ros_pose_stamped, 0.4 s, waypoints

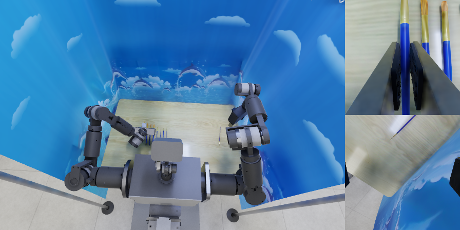R 382 -392 322, 1 -1 -100, 64 -77 2, 86. L 418 200 54, 47 15 -87, 5 -99 -14, 7. Camera -176 -17 1273, 52 1 -85, 5 -100 2
right_pose: {position: {x: 0.3823, y: -0.3917, z: 0.3222}, orientation: {x: 0.939, y: 0.342, z: 0.004, w: 0.009}}
right_gripper: {position: 0.0860}
left_pose: {position: {x: 0.4180, y: 0.2001, z: 0.0537}, orientation: {x: -0.967, y: -0.007, z: -0.242, w: 0.074}}
left_gripper: {position: 0.0070}

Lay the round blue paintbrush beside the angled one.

right_pose: {position: {x: 0.3824, y: -0.3917, z: 0.3222}, orientation: {x: 0.939, y: 0.342, z: 0.004, w: 0.009}}
left_pose: {position: {x: 0.4106, y: 0.2055, z: 0.0274}, orientation: {x: -0.968, y: -0.007, z: -0.242, w: 0.072}}
left_gripper: {position: 0.0000}
